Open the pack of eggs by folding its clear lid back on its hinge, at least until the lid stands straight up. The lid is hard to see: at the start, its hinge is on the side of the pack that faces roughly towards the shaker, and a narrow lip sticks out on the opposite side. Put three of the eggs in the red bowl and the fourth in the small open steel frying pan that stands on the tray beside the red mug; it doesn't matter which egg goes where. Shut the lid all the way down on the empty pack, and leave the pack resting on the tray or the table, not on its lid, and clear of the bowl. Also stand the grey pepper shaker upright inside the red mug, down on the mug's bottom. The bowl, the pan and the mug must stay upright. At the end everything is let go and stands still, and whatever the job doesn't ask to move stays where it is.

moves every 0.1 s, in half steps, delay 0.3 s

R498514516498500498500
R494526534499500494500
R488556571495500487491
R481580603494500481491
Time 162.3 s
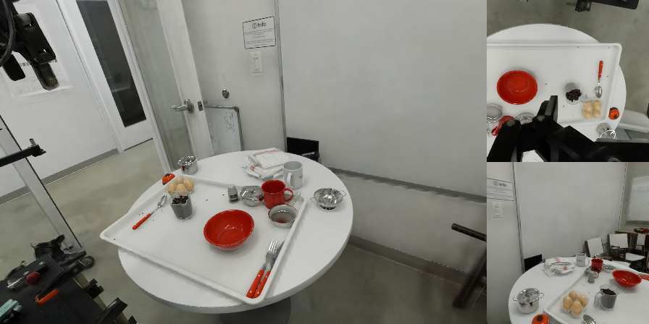C527 R410508354485597521412478542085e339462254

R474604630492502477486
R472618646490502477493
R472624654490502477487
R473626658490502477493
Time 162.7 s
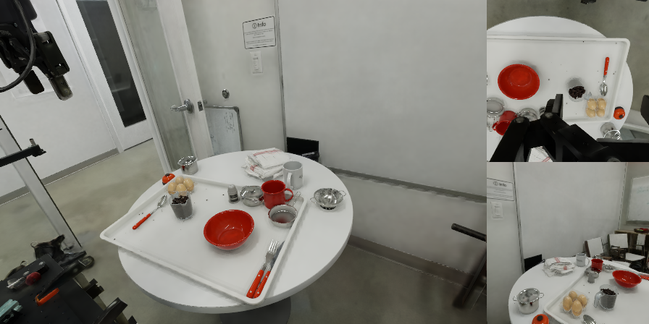C527 R409515363492598520410484541075e340460257

R475626660490502477487
R477628660491502475493
R479628661489502475485
R481624663489502473490
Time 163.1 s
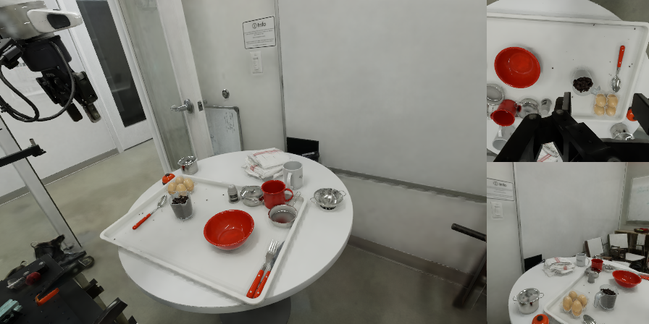C527 R404535388507599516409500542061e346451272

R484620669491502475485
R485622677490502477493
R485624681492502479486
R482628685492504479493
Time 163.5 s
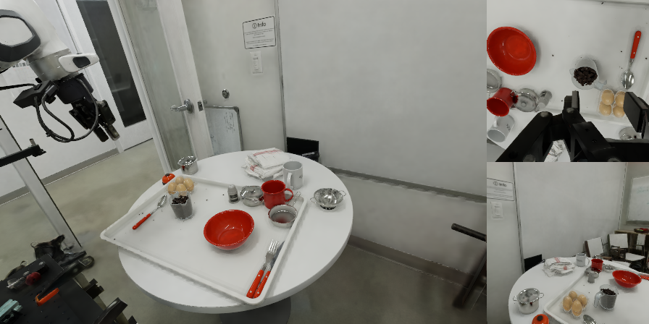C527 R400551405521597511410515541046e353446292

R482630689494504479487
R482632687492506479492
R482632687490506477487
R482632687491508475493
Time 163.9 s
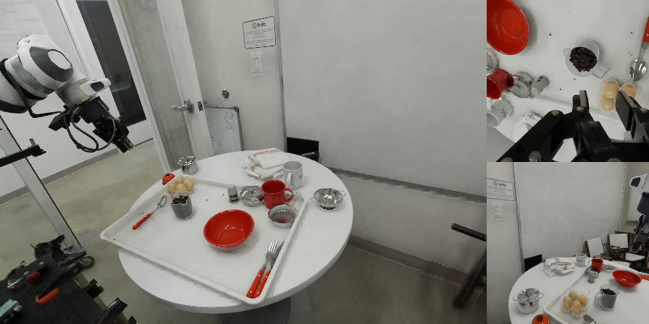C527 R396568427535593508413530539030e367448320

R484636683491508473488
R487638682491506471493
R490648670491506471489
R493656662493506471494
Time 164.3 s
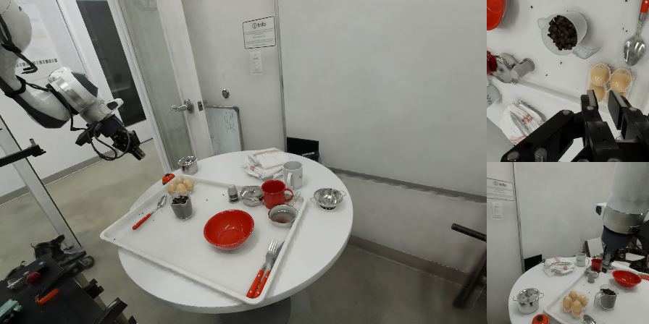C527 R392587450545589504417540538015e379464348

R498658635495506475493
R502654611496504479500
R508622579500504484500
R514592558499502488500
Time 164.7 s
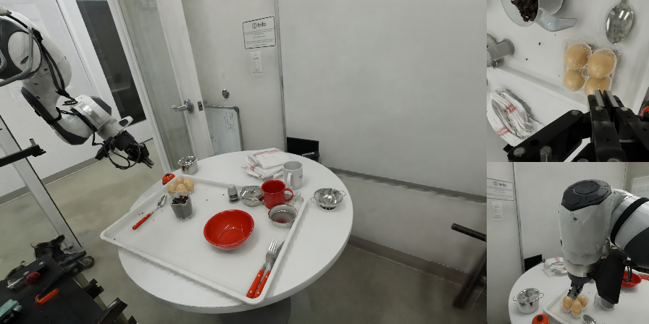C527 R387611472555583499423552536002e374492371

R516546540499502490500
R515512532499500492500
R513492526499500494500
R510484519499498494500
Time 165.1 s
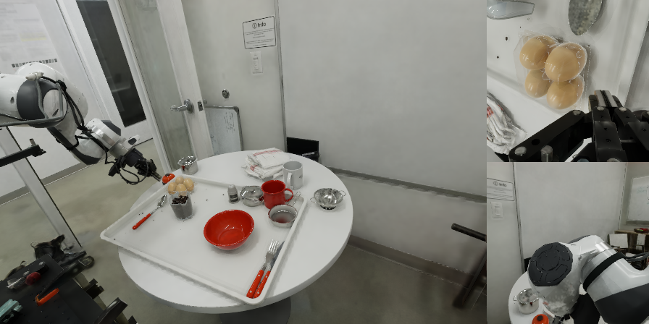C527 R387628479559581498425555537001e369513379

R509486513499498494500
R505490509499498494500
R503494506
R504496504
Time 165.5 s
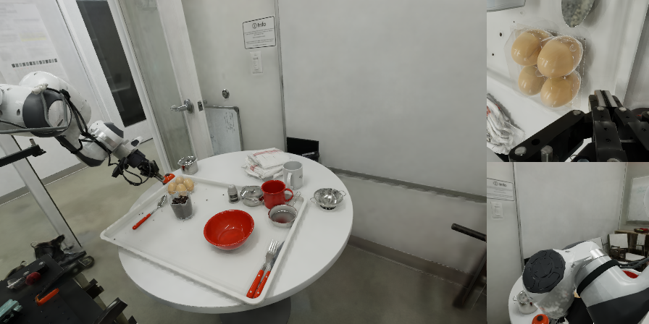C527 R388630481559580498426556538001e368518380

R504500502
R504500502
hold
hold
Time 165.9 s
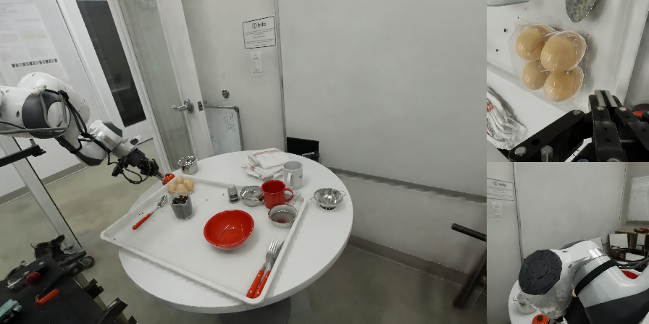C527 R388629482561579498427557537001e367519380

hold
hold
hold
R506514499
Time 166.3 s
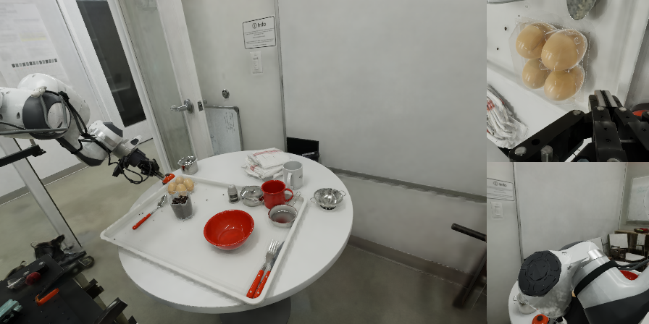C527 R388629483562579498427558537001e367520380

R510528497
R518544498500502502500
R522558500
R526562503
R528562505
R528544505
R526528503
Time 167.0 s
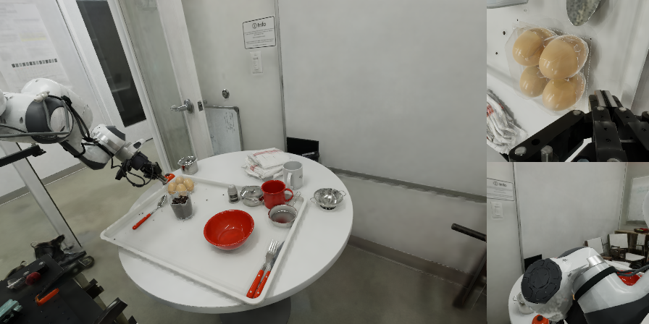C527 R392634481562578496429559537001e367523380

R524512503
R522504500
R514504499
R506502499
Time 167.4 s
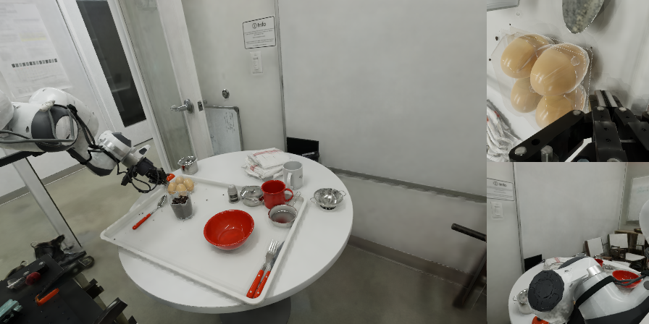C527 R395640480563578495429559537001e368527380

R500504498
R498502498
R498502496
R498502496
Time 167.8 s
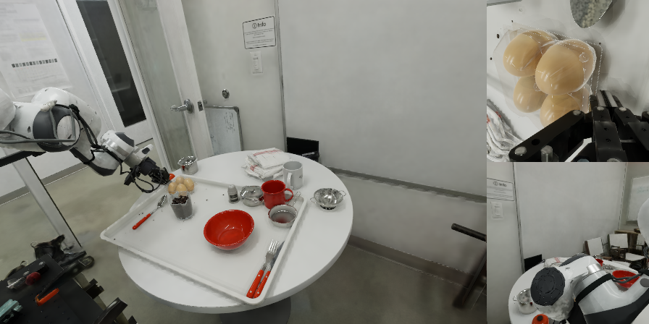C527 R398640480562578496429559538001e369527380

R498502496
R501498494
R501494494
R500492496
R498494498
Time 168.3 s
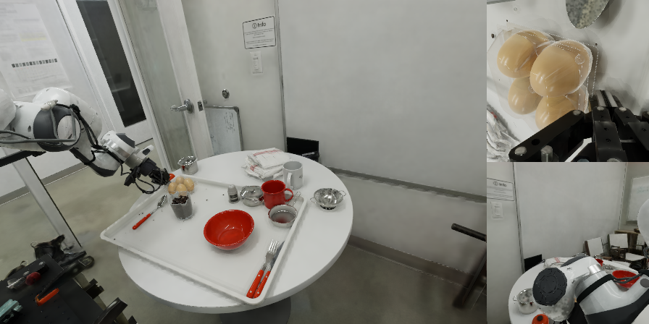C527 R397641481561579497427558538001e370527380

hold
hold
hold
hold
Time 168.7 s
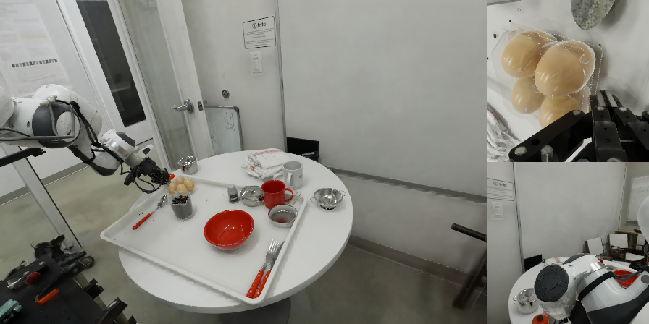C527 R398640480561579497427557537001e370525380

hold
hold
hold
R502490502
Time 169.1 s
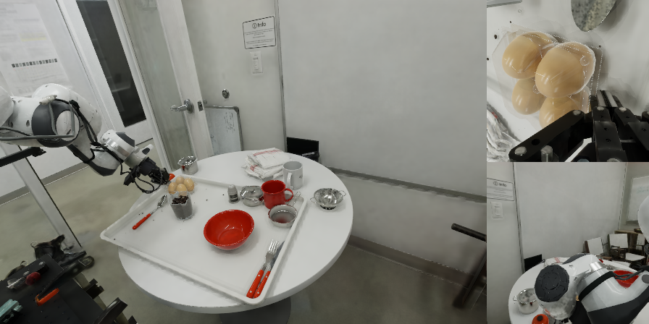C527 R397640480561579497427557537001e370525380

R502478500
R506466499
R508454497
R517442490500502502500
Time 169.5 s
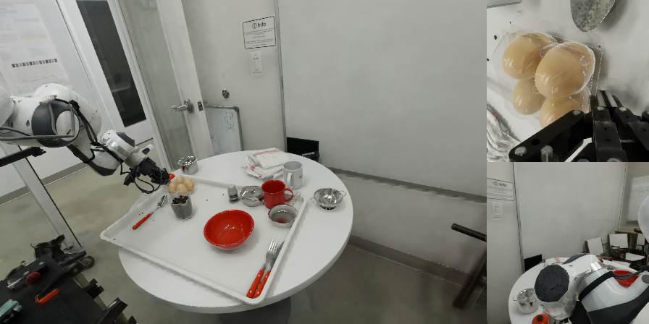C527 R398640480561579497427557538001e370524380

R524434482501502506500
R537422470504502517500
R544414460507502527500
R554414449506506539500
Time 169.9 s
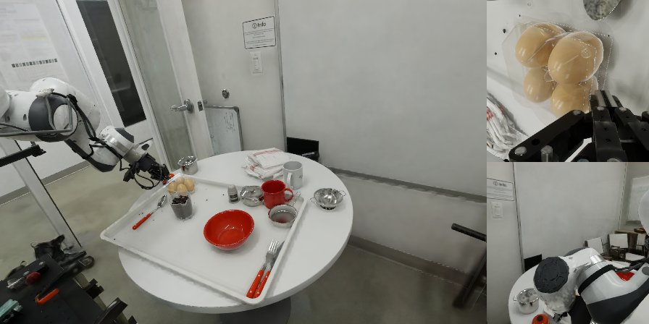C527 R399634481561579498427557538001e372520380

R555414439505506549500
R559426434504504555500
R560438432504502557500
R566458429504500557500
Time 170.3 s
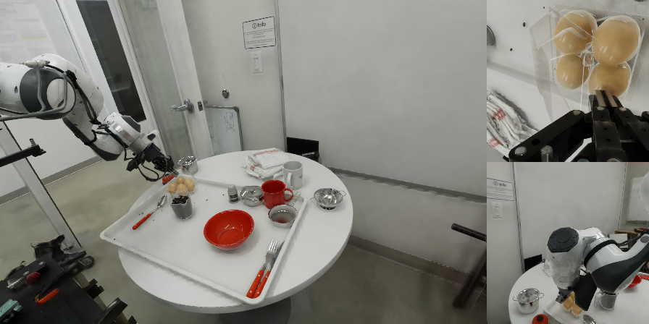C527 R407624479552585501423547543001e380506376

R568472431504498557500
R561490440505496549500
R553502451507496543500
R536510466507496533500
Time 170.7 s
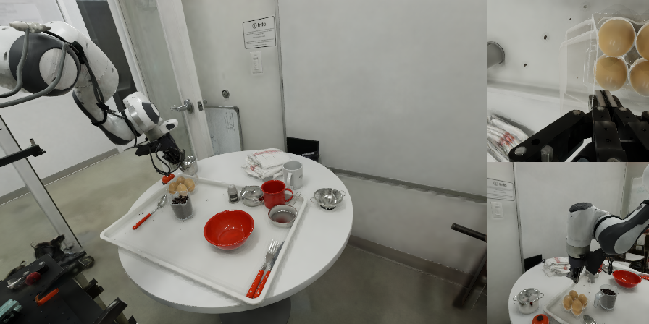C527 R420616470529596502415524548001e396494366

R522514478507494527500
R503508494506494519500
R491504507505494513500
R484500514503496508500
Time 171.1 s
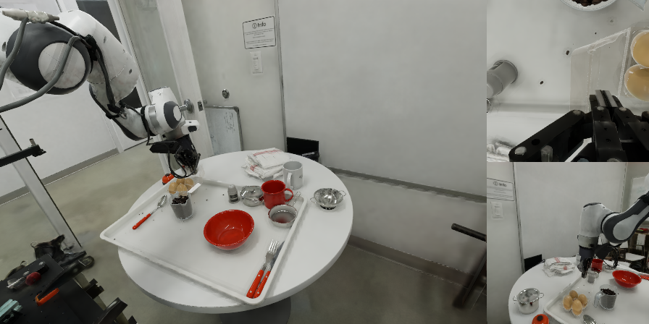C527 R432616461510599504413507549001e409492358

R484498516503496506500
R486498517503496506500
R490498515503496506500
R493500511501496506500
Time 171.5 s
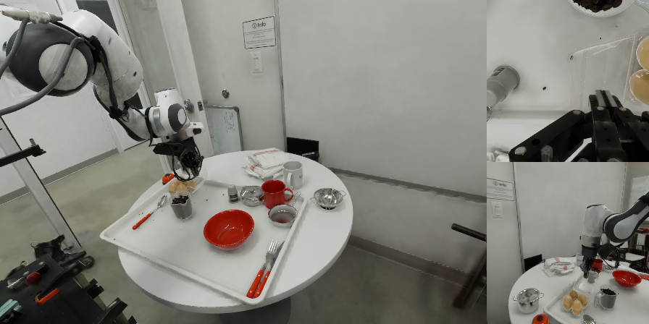C527 R433617460506600505412503548001e411492356

R499500510
R503500508
R505500507
R506502505
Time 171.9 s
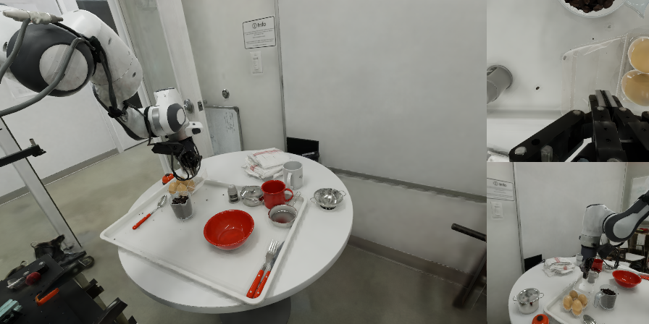C527 R431617461504600506412501547001e411492356

R504502502
hold
hold
hold
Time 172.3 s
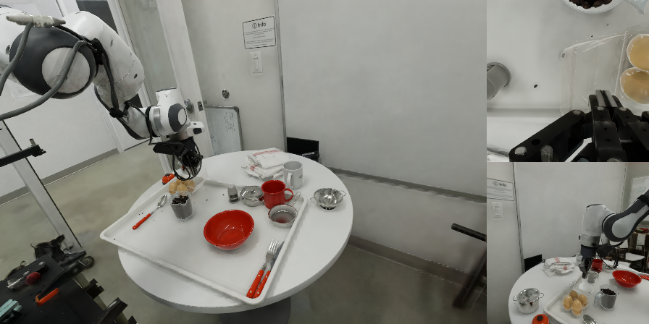C527 R432617462503600507411499546001e412493356

R498498496
R498498496
hold
hold
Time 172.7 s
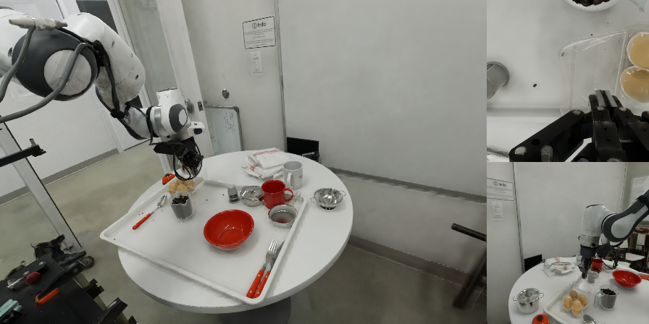C527 R432617462503600507411499546001e412493356

hold
hold
R498496502500510498514
R493494505500520500506
R487492513498540502516
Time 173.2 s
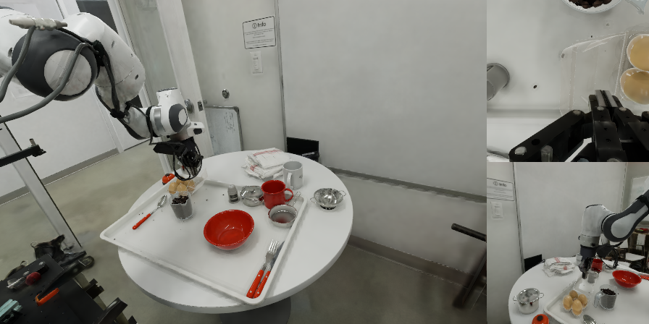C527 R432618462503600506411499546001e412493356

R482488518496556502508
R477486526494572501527
R475486529494584501518
R472490535492590501534
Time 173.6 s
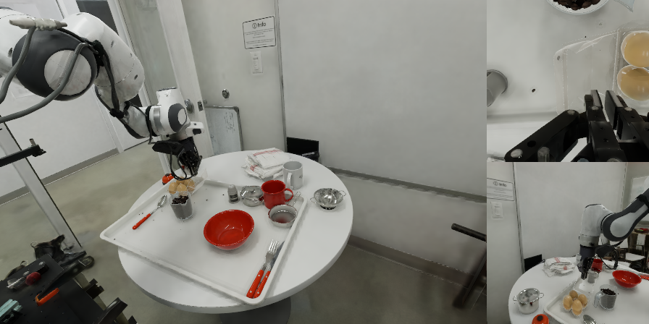C527 R430617463501600506419498558018e410493358

R472496537492594501525
R471530541494576501521
R469566545496558500512
R478582538498536498500
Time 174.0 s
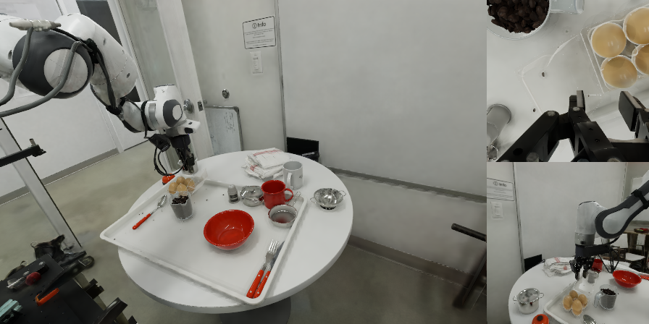C527 R425615466500600502444498583042e406494361

R487582531498522498500
R500558522500514498500
R510532519502510498500
R515512514502508496500
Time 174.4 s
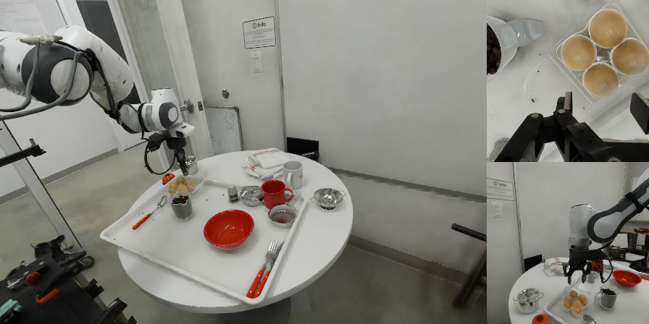C527 R418620471499600499467500594058e401499367

R515504512502508496500
R511504507502506496500
R510506505500506496500
R508508505
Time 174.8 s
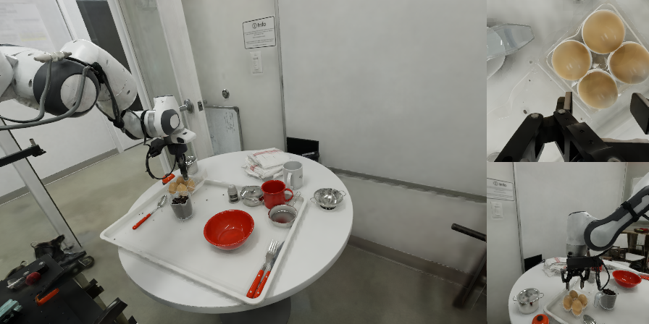C527 R418625473499600499470500595058e400505369

R504506504
R502504504
hold
hold
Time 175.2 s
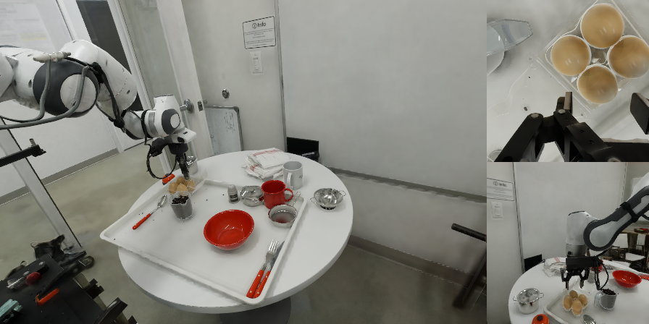C527 R419626473500600499472501596058e399505369

hold
hold
hold
hold
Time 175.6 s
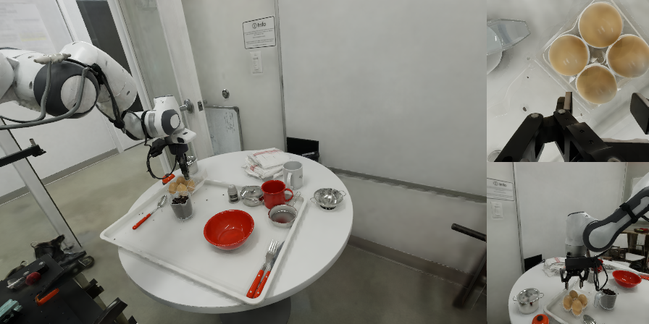C527 R419626474500600499472501596058e399506370

R500512502
R500524504
R501536508
R503546510
R502546514502500500500
R502542516
R502528514502500500460
R503516512502500500460
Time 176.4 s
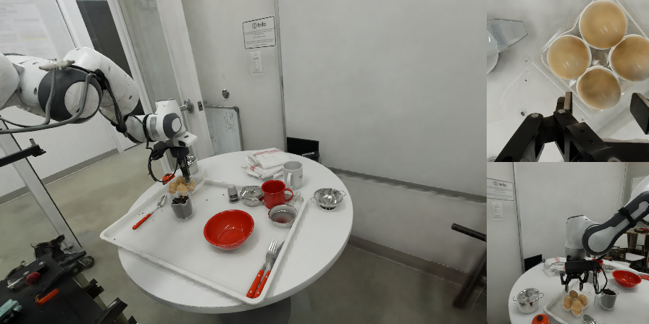C527 R419630474500600499473501596058e399509371

R503506510502498500460
R501500508502498500460
R498482498500498500460
R495462491500498500460
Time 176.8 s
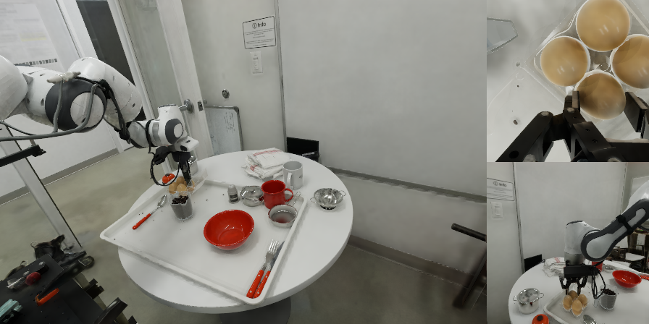C527 R419635475500600499474501596043e399513372

R496430485500498500460
R494402479
R495360469
R499330456
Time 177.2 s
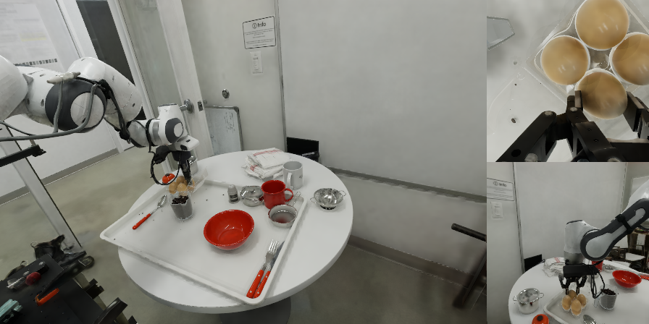C527 R420633476500600501474499597041e398511371

R525324414494496501490
R547330378492496501490
R572380333492496503490
R587426302492496503490
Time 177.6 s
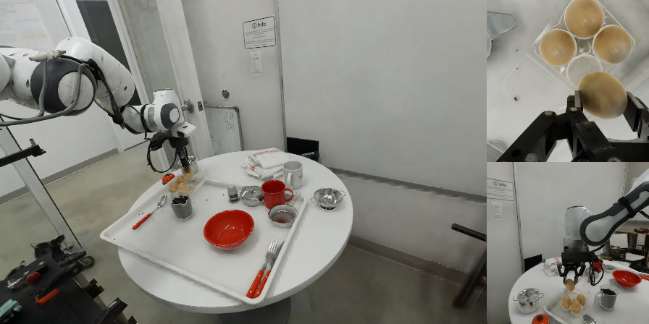C527 R421617478501600503475497597041e398502369

R591468286492494503490
R589492288494494503490
R586500294496494502490
R584498300498494500490
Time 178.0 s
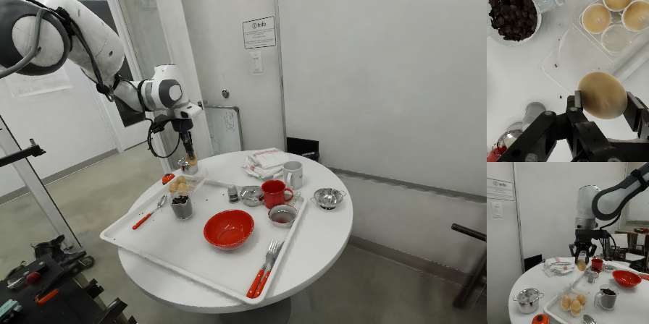C527 R435599463501600502476499597041e402484358

R585494304498494500490
R585492306500494500490
R585500310500494500490
R582512314500494500490
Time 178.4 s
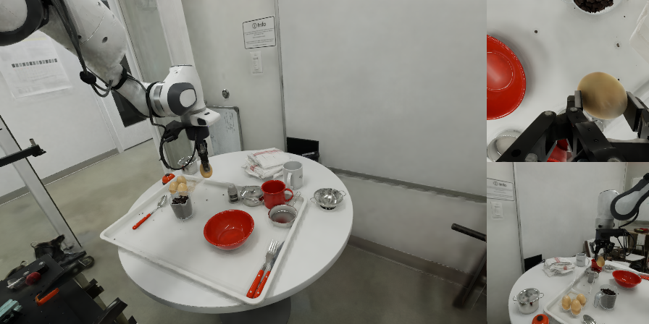C527 R453601437500600500476500597041e407475345

R563544342498494500490
R544570370500494500490
R513576417500494500490
R493574455500492502490
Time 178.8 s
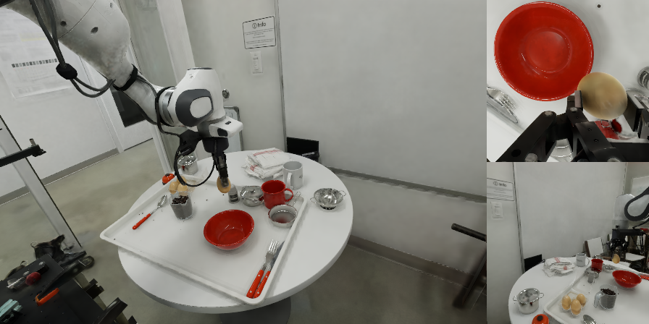C527 R471603411500600500476500597041e411470336

R484550480500492502490
R483526492500492500490
R487506493500494498490
R491498493500494498490
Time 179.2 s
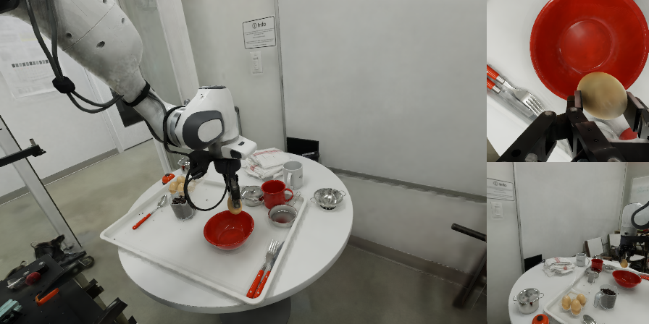C527 R476613399500600500476500597041e415472333

R489496491498494498490
R489496489498494500490
R489496489498494500490
R489496489
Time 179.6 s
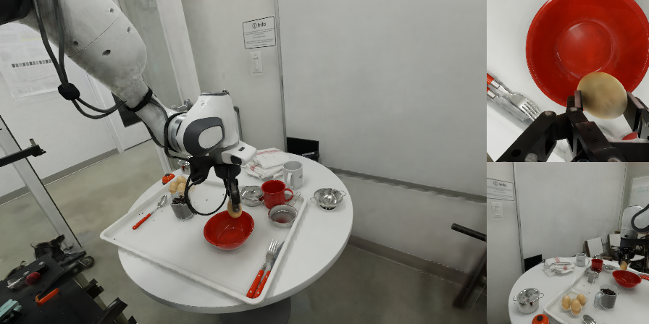C527 R476616399500600501476499597041e417474334

R491496491
R495494493
R496492496
R498494498
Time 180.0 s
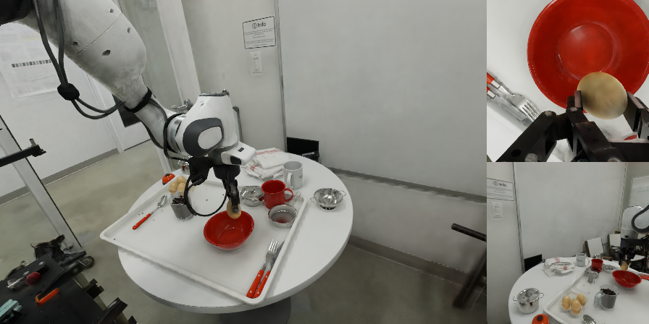C527 R475616398499600500473500596041e416474334

R500496498
hold
hold
hold
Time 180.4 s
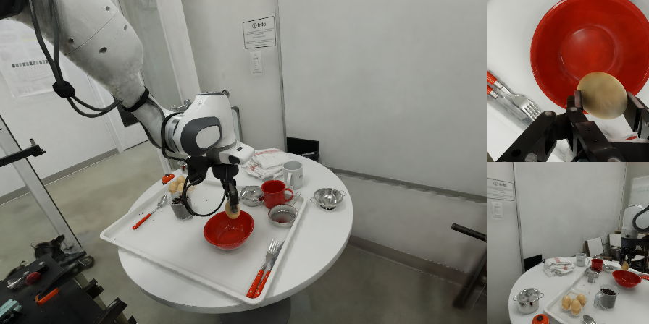C527 R474615398500600500473500596041e416473333

hold
hold
hold
R500502504
R500502504
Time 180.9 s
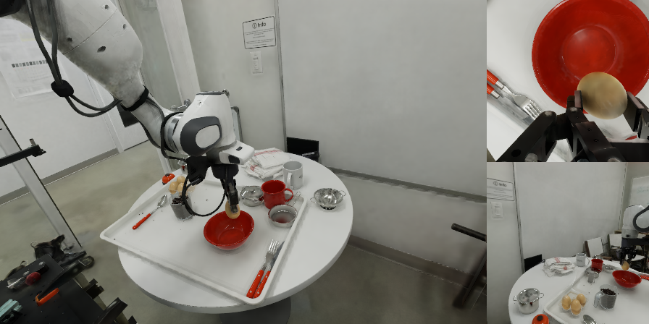C527 R475615397500600500473500596041e416472333

R500502504
R500502504
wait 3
R506520503
R507536507
R511564509
R517586512
R521590510
R521588510
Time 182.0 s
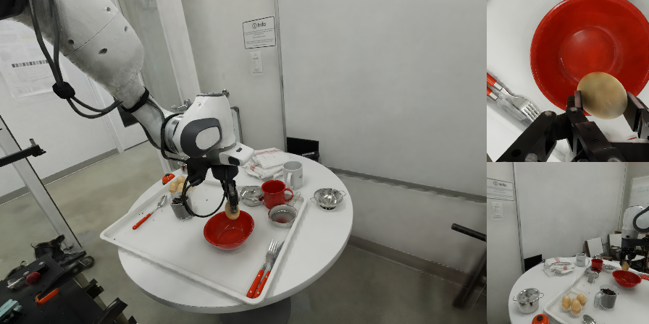C527 R474618398499600500473500596041e417474334

R521570510
R519554510
R519532510
R517518510
